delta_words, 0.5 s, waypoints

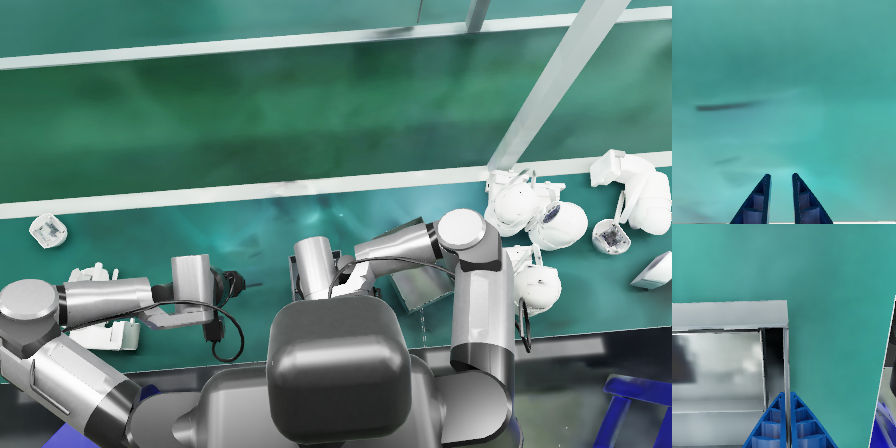R -49 1243 225, 0 100 -1, 12 -1 -99, 2. L -274 1237 285, -2 97 26, -100 0 -9, 13. Camera 1331, -1 95 32, 100 1 0

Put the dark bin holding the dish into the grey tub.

R right 128 up 44 away 37 tipaway 1 ccw 10 close 2 L right 0 open 1
